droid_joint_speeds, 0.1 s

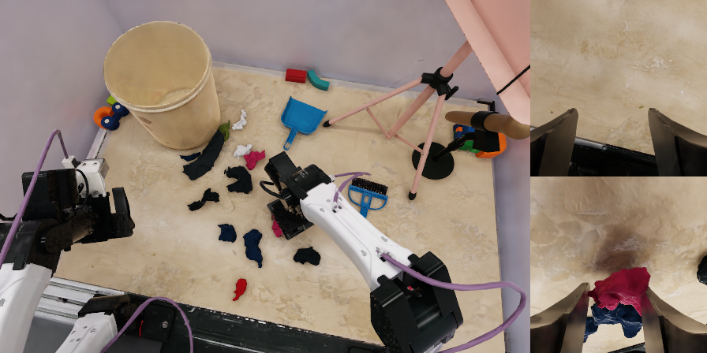R joints 42 124 94 -62 0 92, 276 -6 28, -2 -2 -100, -77 -64 3, 45. L joints 16 58 47 -56 -2 -1, 191 360 123, 38 13 -91, 30 -95 -1, 65. Camera 147 10 755, 32 6 -94, 19 -98 0

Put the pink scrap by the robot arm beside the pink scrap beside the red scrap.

[-0.06, -0.09, 0.25, -0.39, 0.03, -0.11, 0.54, 0.00, 0.00, 0.00, 0.00, 0.00, 0.00, 0.27]
